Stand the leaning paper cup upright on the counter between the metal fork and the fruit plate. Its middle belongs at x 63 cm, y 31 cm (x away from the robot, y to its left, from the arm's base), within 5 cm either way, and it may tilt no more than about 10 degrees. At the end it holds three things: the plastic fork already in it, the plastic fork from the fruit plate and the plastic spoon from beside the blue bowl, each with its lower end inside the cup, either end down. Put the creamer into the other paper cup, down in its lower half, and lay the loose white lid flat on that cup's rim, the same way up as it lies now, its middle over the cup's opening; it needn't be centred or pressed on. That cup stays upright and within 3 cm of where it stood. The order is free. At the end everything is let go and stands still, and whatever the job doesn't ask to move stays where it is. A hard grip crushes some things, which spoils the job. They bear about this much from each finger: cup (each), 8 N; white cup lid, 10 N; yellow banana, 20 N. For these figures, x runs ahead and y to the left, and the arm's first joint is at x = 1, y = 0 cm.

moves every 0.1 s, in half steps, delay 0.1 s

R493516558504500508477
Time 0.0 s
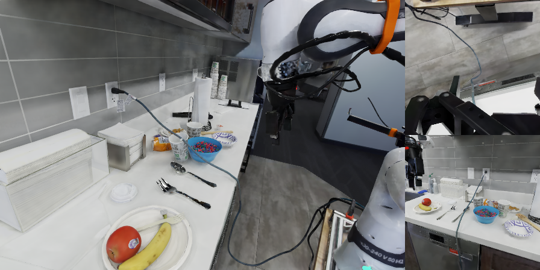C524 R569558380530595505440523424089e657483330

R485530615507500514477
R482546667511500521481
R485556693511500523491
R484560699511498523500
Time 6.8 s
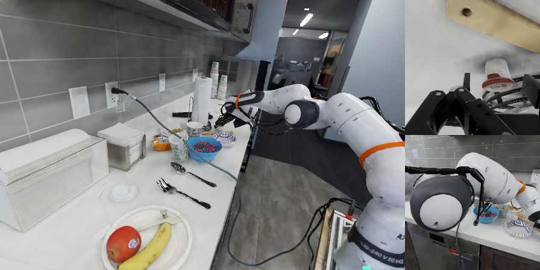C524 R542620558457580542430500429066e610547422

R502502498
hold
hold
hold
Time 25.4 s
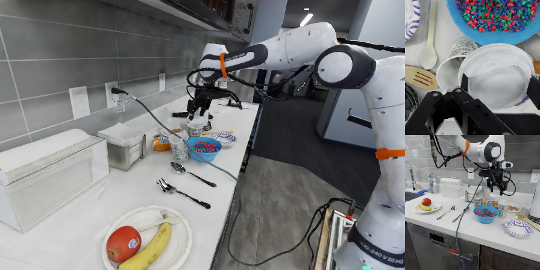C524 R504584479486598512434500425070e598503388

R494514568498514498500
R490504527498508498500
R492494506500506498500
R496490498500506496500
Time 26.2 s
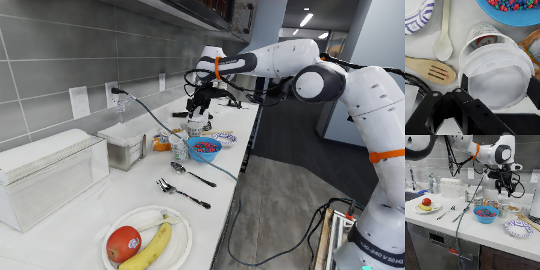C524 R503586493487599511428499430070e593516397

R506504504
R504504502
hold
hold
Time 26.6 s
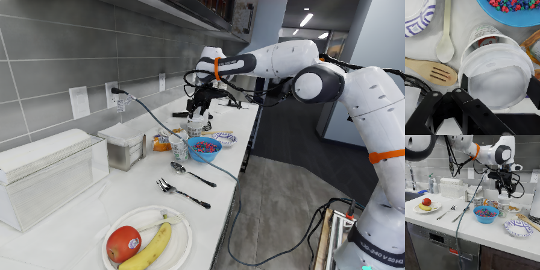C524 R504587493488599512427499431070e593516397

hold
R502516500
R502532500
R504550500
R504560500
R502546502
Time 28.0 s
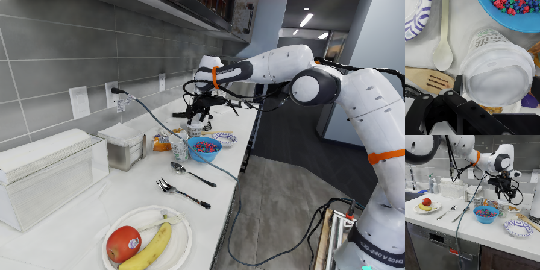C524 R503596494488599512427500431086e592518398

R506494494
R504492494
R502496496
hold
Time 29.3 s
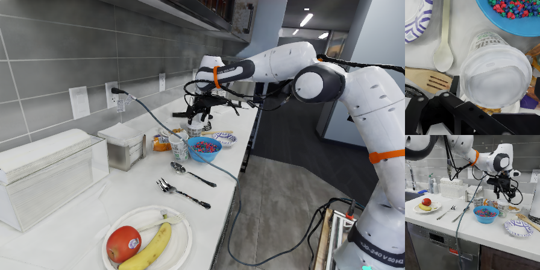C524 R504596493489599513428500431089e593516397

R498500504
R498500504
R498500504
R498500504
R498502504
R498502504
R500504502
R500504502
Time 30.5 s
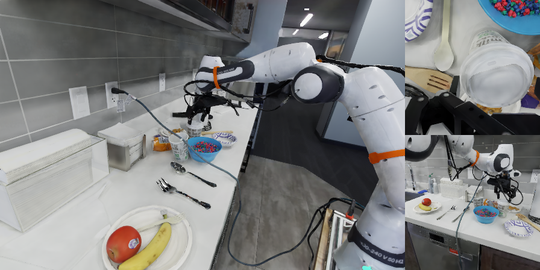C524 R504596493488599513428500431089e593516397

hold
R505456488
R509412477
R506402432501480482500
R504404388504462462500
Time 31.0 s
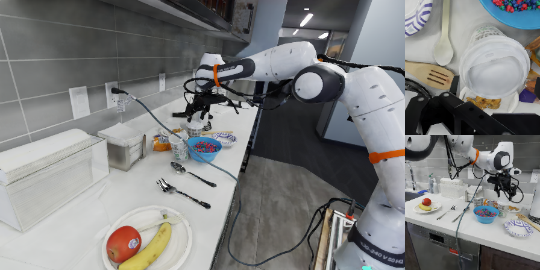C524 R503591493488598514429501430089e593515396

R493426347507446446500
R484446327510438438500
R480460323510436436500
R486464331510434434500
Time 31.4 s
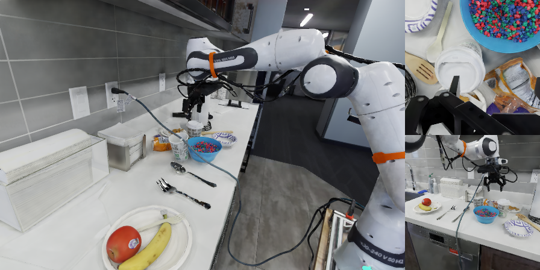C524 R500580474507598517452519414089e590511388

R489464339510434434500
R491460343512434435500
R483466351512434437500
R472474358512434437500
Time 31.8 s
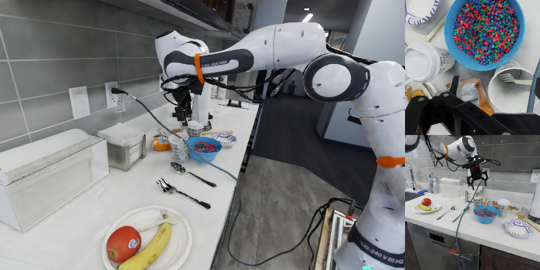C524 R496576448530591530493533406089e583510376

R462500392512434437500
R456522425512434435500
R451542453512434435500
R448550465512434435500
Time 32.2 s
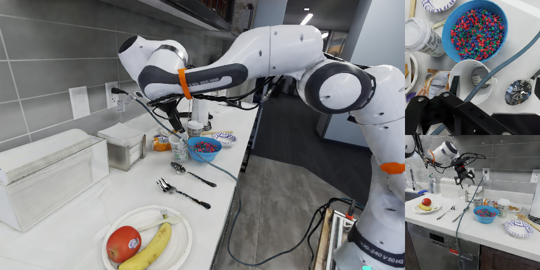C524 R491575431542578546532535412089e576514366

R450552471512436435500
R452546471514436435500
R461556484513440441500
R468568498513444445500
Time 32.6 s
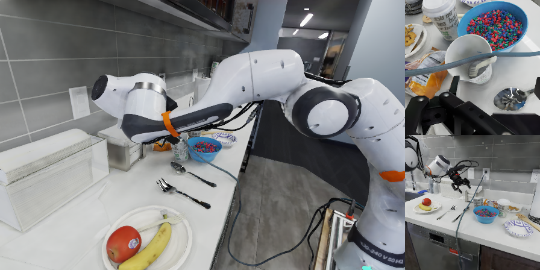C524 R482586426545559568573520434089e568526360

R483588525511450453500
R497602550508454458500
R505572544506470472500
R510538529505482484500
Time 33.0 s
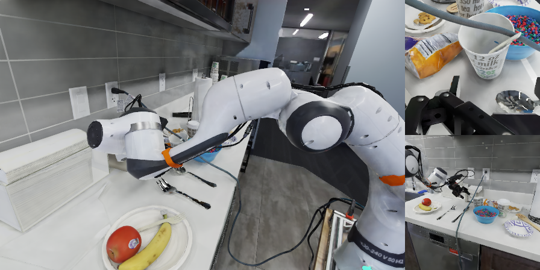C524 R479598428539546579588505453089e565532357

R507504510502490494500
R502488500500494498500
R502486498
R502486498
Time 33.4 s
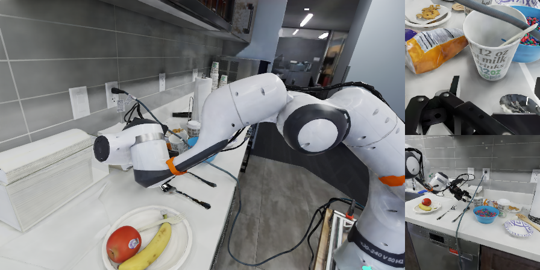C524 R480604431538542583591500459089e565533358

R504488496
R506492496
R506496494
R506500496
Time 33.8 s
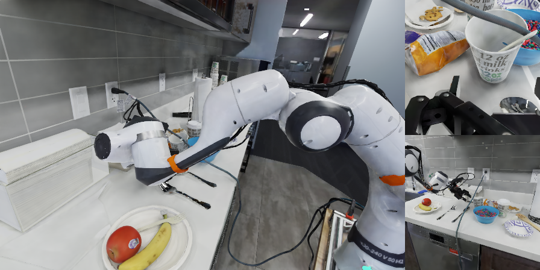C524 R479602432536542583592500460089e565531358

R504504496
R502504498
R500504500
hold
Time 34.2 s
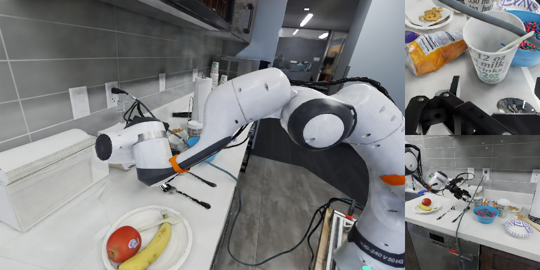C524 R480602431536542584592499461089e566530357

hold
R498504498
R498504498
hold
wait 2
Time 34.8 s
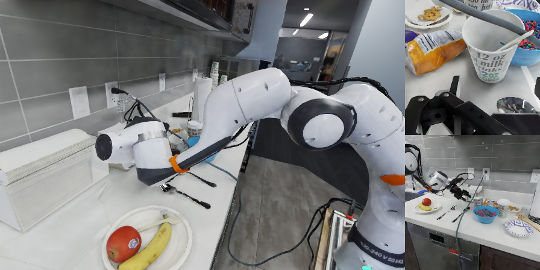C524 R480602431536542583592499460089e566530357

hold
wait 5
R509512523502506498500
R519524545506514496500
R528532566508520496500
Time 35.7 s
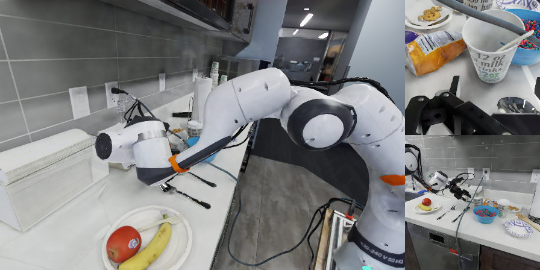C524 R480602432537542583591500460089e565531358

R536538578508524494500
R540536576508520494500
R540532570506518494500
R540526562506514496500
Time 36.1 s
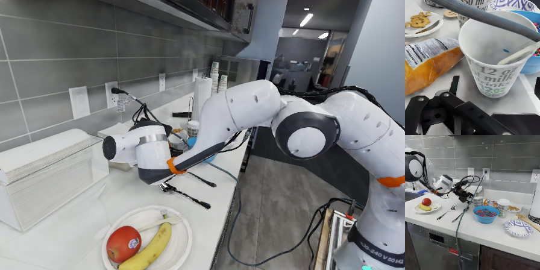C524 R485608443544539581588500452089e564538361

R543520559504514496500
R532512540504510496500
R521506523502508498500
R510502509
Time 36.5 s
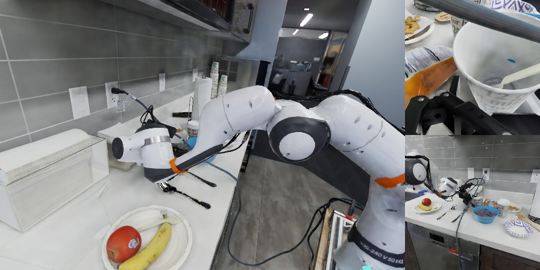C524 R490611451548537579585500448089e563541365

R504500502
R506500500
R506500500
R508500500
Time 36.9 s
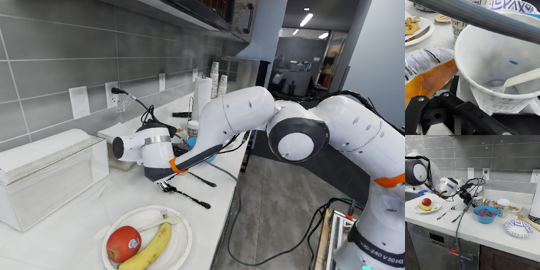C524 R490611451549537579585500448089e563542365

R506500500
R504500500
hold
hold
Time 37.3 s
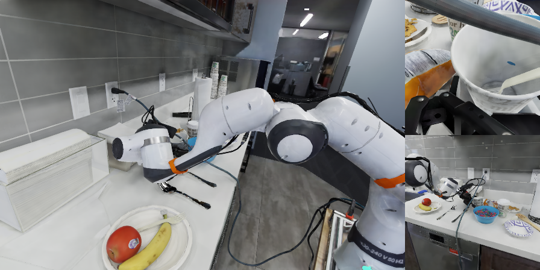C524 R491611451550536579584500446089e563543365

R500494500498500500487
R500490500498500500487
R502484500498500500490
R502480500
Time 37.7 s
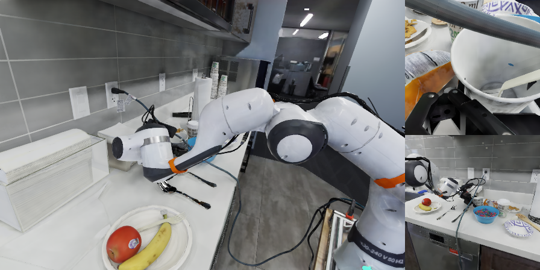C524 R491610452550536579584500446075e563543366

R502478500
R502474500
R502478500
R504482498
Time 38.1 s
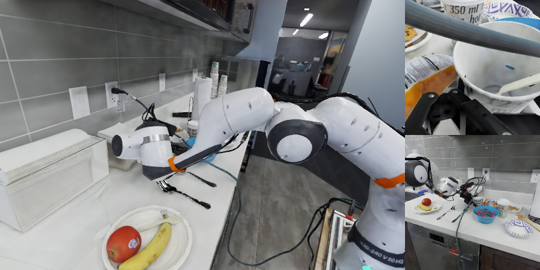C524 R490609452551536579584501445075e563543366

R504484498
R504486498
R504488498
R504488498
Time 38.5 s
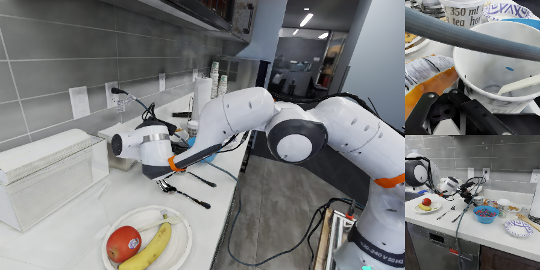C524 R490608452551536579584502445075e563542366

R504488498
R506492496
R506496496
R506500496
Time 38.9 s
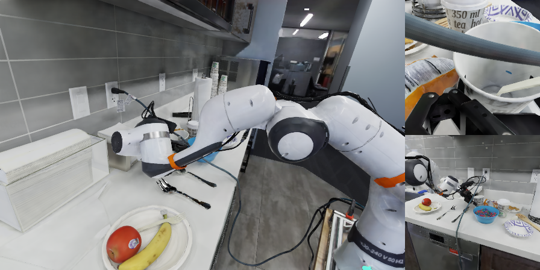C524 R490606452550536578584500446075e563541366

R504502498
hold
hold
hold
